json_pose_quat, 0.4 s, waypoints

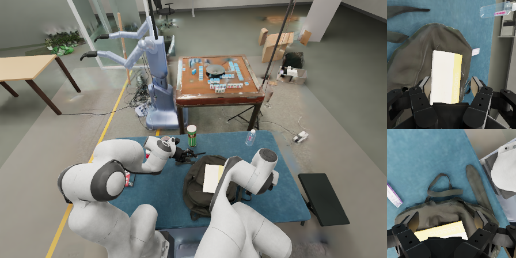R 220 -304 249, 3 -2 -100, -86 50 -4, 85. L 440 2 186, -1 -76 -65, 1 -65 76, 60. Camera -107 -6 1134, 65 -1 -76, -5 -100 -3
{"right": {"position": [0.220, -0.304, 0.249], "rotation": [0.006, -0.499, 0.866, -0.017], "gripper": 0.085}, "left": {"position": [0.440, 0.002, 0.186], "rotation": [0.420, 0.907, 0.002, -0.007], "gripper": 0.060}}

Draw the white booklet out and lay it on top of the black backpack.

{"done": true}
